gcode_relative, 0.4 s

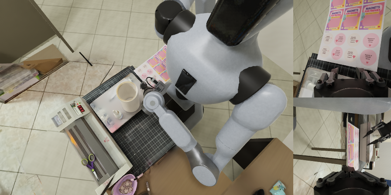R -161 -250 31, 93 -2 -36, 36 1 93, 1. L 124 -199 41, -32 -51 -80, -21 86 -47, 44. Camera 357 60 904, -20 -22 -96, -74 68 0

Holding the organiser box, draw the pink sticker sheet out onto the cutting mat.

T1 G91 G1 X-0.3 Y0.2 Z0.3 A0.0 B0.0 C0.0 S0.0
T2 G91 G1 X0.0 Y0.0 Z0.0 A0.0 B0.0 C0.0 S43.6
